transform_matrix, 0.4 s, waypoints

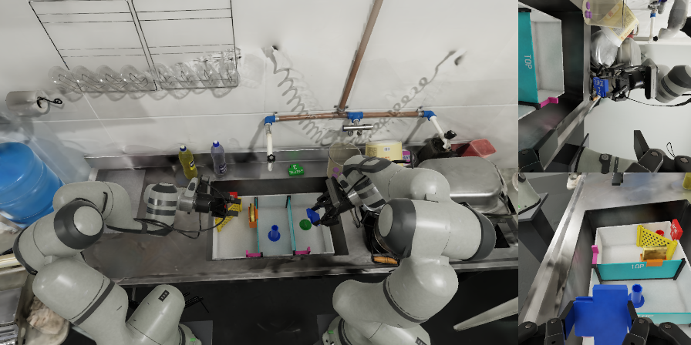R 418 -230 128, -9 73 -68, 99 3 -11, 60. L 442 63 184, -11 -98 -17, 5 -18 98, 88. Camera -122 16 1250, 56 -3 -83, -5 -100 0
right matrix: 0.059 0.994 -0.091 0.418 0.684 0.026 0.729 -0.230 0.727 -0.106 -0.678 0.128; gripper: 0.060
left matrix: 0.992 0.055 -0.112 0.442 -0.101 -0.178 -0.979 0.063 -0.073 0.983 -0.171 0.184; gripper: 0.088

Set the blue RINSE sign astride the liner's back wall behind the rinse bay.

right matrix: 0.051 0.993 -0.107 0.424 0.536 0.063 0.842 -0.195 0.843 -0.100 -0.529 0.148; gripper: 0.021
left matrix: 0.967 0.041 -0.251 0.457 -0.250 -0.043 -0.967 0.010 -0.050 0.998 -0.031 0.177
